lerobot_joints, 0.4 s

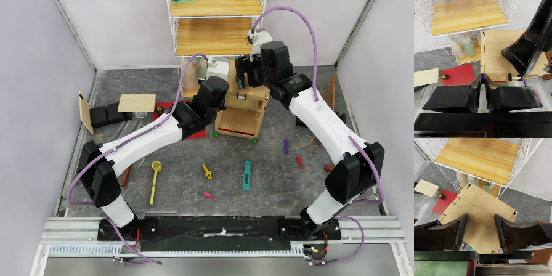R joints 25 94 91 -26 4 1, 435 -101 289, 83 34 -45, 38 -92 0, 70. L joints -51 94 84 -16 -36 -14, 374 -1 271, 92 -19 -35, -21 -98 -1, 9. Camera -189 12 955, 50 2 -87, 0 -100 -3
{"right_j1.pos": 24.9, "right_j2.pos": 93.5, "right_j3.pos": 91.1, "right_j4.pos": -25.7, "right_j5.pos": 3.9, "right_j6.pos": 0.7, "right_grip.pos": 83, "left_j1.pos": -50.9, "left_j2.pos": 94.4, "left_j3.pos": 84.1, "left_j4.pos": -15.6, "left_j5.pos": -36.1, "left_j6.pos": -14.3, "left_grip.pos": 10}

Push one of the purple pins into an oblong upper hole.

{"right_j1.pos": 24.9, "right_j2.pos": 94.2, "right_j3.pos": 90.8, "right_j4.pos": -26.8, "right_j5.pos": 2.7, "right_j6.pos": 0.1, "right_grip.pos": 84, "left_j1.pos": -50.8, "left_j2.pos": 94.5, "left_j3.pos": 84.0, "left_j4.pos": -15.1, "left_j5.pos": -36.1, "left_j6.pos": -14.2, "left_grip.pos": 28}
